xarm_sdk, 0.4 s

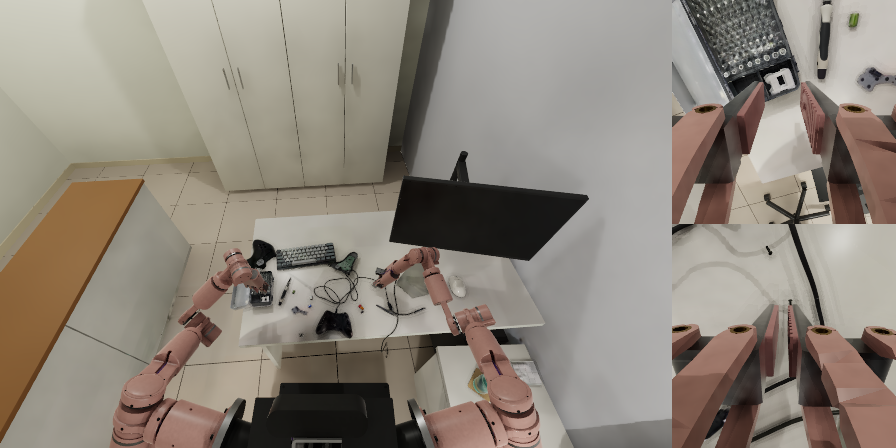R 555 -201 36, 14 34 -93, 91 -40 -1, 7. L 474 297 135, 12 -3 -99, -25 -97 0, 28. Camera -53 -36 1205, 64 2 -77, 1 -100 -1
right.set_servo_cartesian([555.3, -200.6, 35.8, -179.4, -21.3, 66.0])
right.set_gripper_position(70)
left.set_servo_cartesian([473.9, 297.1, 135.1, -180.0, -7.2, -14.4])
left.set_gripper_position(287)

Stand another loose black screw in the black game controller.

right.set_servo_cartesian([558.1, -194.5, 29.6, -179.6, -21.1, 66.3])
right.set_gripper_position(61)
left.set_servo_cartesian([474.0, 297.0, 135.2, -180.0, -7.2, -14.5])
left.set_gripper_position(294)
